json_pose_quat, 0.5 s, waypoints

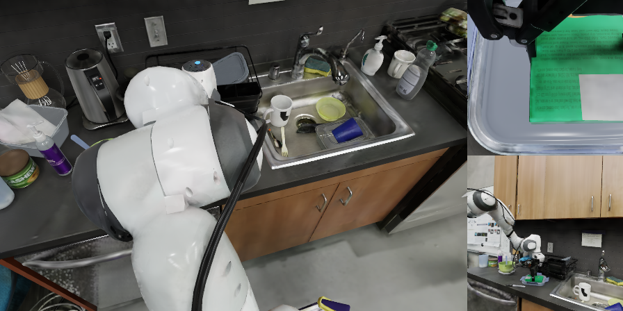R 607 -121 146, -1 -3 -100, -96 -29 1, 77. Camera 0 19 927, 57 -21 -79, -34 -94 1
{"arm": {"position": [0.607, -0.121, 0.146], "rotation": [0.013, 0.803, -0.596, 0.005], "gripper": 0.077}}

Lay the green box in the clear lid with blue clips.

{"arm": {"position": [0.612, -0.118, 0.137], "rotation": [0.002, 0.802, -0.597, 0.001], "gripper": 0.036}}
